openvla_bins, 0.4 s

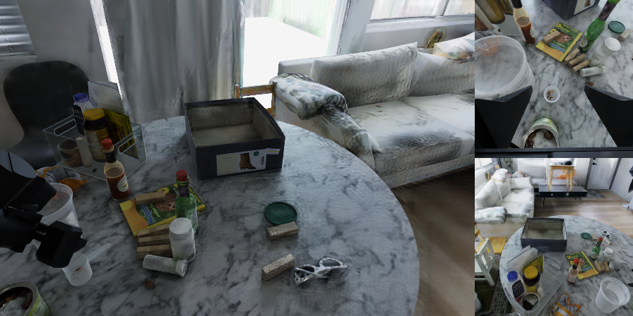R -319 142 546, 25 34 91, 92 20 -33, 86. Camera 568, 1 -82 -57

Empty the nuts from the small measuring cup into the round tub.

121 168 132 128 111 126 255
